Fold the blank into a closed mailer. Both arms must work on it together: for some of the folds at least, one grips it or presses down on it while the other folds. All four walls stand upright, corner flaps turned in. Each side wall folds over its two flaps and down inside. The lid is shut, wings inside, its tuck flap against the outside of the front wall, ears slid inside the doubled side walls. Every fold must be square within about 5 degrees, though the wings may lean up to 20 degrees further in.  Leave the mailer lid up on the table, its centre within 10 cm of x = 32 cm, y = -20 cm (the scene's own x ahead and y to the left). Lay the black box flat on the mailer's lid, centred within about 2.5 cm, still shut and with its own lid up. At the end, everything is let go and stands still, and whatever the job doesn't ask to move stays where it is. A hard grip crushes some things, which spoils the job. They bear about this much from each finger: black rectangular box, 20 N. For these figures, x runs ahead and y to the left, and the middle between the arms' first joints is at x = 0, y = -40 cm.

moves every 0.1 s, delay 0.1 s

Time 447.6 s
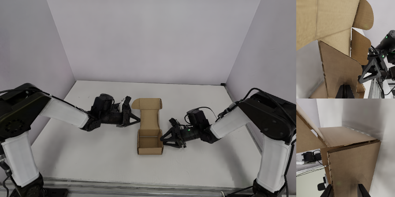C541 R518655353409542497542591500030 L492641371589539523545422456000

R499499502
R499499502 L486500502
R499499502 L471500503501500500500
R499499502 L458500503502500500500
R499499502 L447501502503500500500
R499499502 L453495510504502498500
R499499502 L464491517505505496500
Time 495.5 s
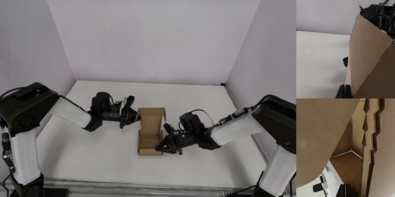C541 R510651341413549496549587500000 L496632367599515503504493400000

hold
L500502490503501502500
R500501502 L501504482505501503500
R500501502 L501504482506501503500
R500501502 L501505484504501503500
R501501502 L500507489502500504500
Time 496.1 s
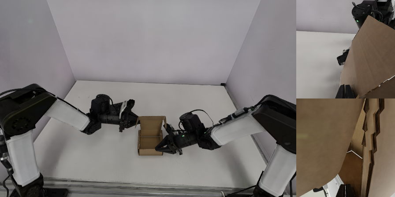C541 R510651341413549496549587500000 L496632362599517502502498400000

R500501502 L499509490501499504500
R501501502 L500508490500499504500
R500501502 L500507492500499503500
R501501502 L500507493500499503500
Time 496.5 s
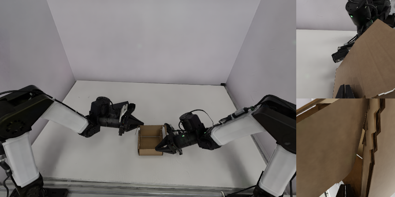C541 R510651341413549496549587500000 L496634358598521502503499400000

L500506494
R500501502 L500507493500500503500
R500501502 L500505495
R500501502 L500503498
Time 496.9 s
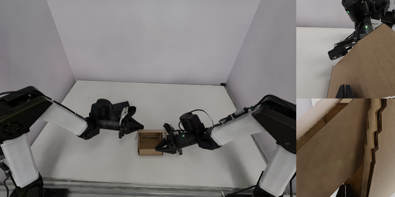C541 R510651341413549496549587500000 L496636356597523503503499400000

R501501502 L500502500
R500501502
R501501502
R500501502
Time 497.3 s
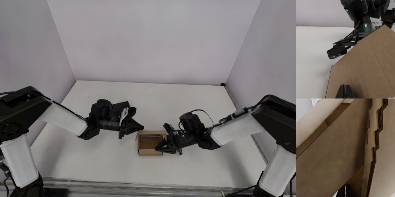C541 R510651341413549496549587500000 L496636356597524503503499400000

R501501502
R500501502
R500501502
R504496502
R507492502
R519486502
R530480503
R538474505
R537468506503501503500
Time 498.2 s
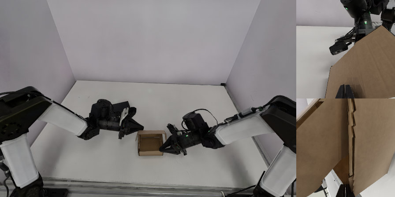C541 R518651341416555497555584495000 L496636356597524503503499400000

R523470503511494505500
R510472501519488508500
R501476500525483509500
R498477501529482510500
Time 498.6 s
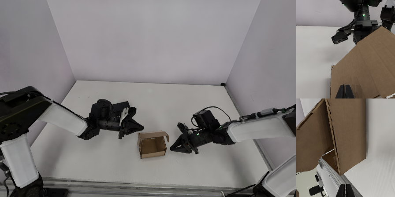C541 R527651339419559495559581501000 L496636356597524503503499400000

R497475505531482511500 L501506493499500502500
R496473507533482512500 L501512486499500504500
R496472508533482512500 L501516484499500505500
R496472508533482512500 L499518484499499505500
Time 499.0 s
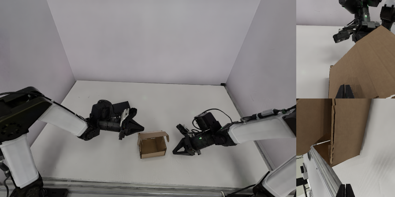C541 R530653337421560494557578525000 L497638353597526502502499400000

R496472508534482512500 L497515489500499505500
R496473509534482512500 L497514491500499504500
R496473509534481512500 L498514492501499504500
R496473510533482512500 L498515492500499504500
